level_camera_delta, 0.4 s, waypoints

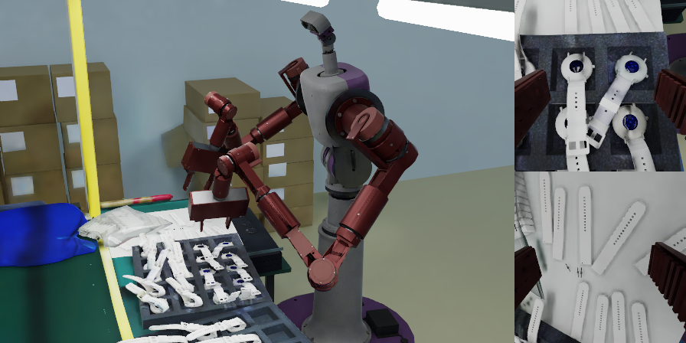R -208 743 1870, -40 91 7, 82 33 48, 71. L -126 748 1586, -15 82 55, 97 1 25, 71. Base. Camera 861, 0 34 94, 100 0 0

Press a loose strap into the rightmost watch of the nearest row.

R498515463498504491462 L504511499502525500465 B500500500
